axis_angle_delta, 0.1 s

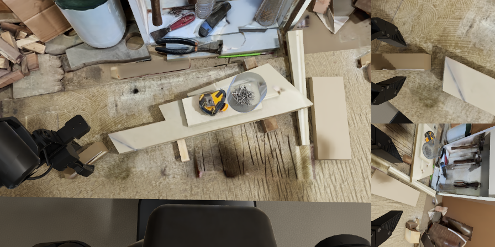R 269 -447 248, 76 31 -57, 39 -92 2, 108. L 242 366 32, 1 -1 -100, -78 -63 0, 74. Camera 152 7 854, 25 4 -97, 2 -100 -4

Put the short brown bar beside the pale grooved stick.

left position: 0.0 -0.1 -0.4; rotation: -0.63 -0.08 -0.77 0.1; gripper: 7.4
